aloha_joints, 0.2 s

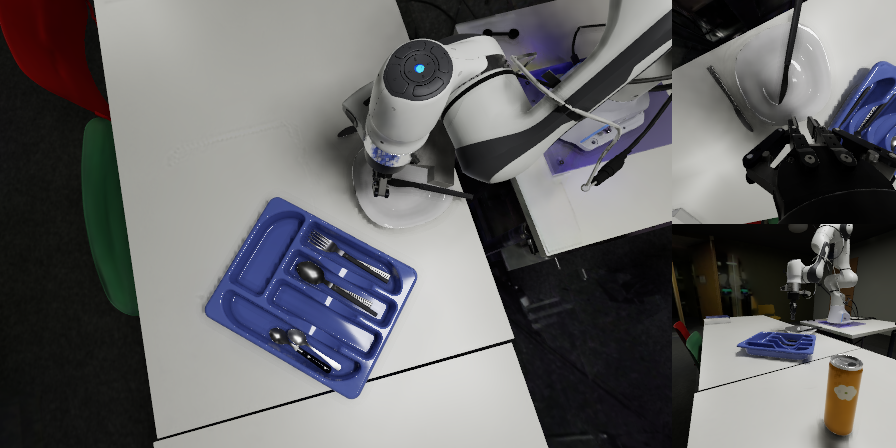R joints 19 8 -12 -142 2 150 27, 475 51 125, 0 -2 -100, 37 93 -2, 23. Camera 626 272 817, -7 -21 -97, -96 26 1
[0.330, 0.133, -0.209, -2.476, 0.035, 2.614, 0.477, 0.26]

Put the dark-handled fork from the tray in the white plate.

[0.441, 0.346, -0.188, -2.174, 0.027, 2.454, 0.884, 0.25]
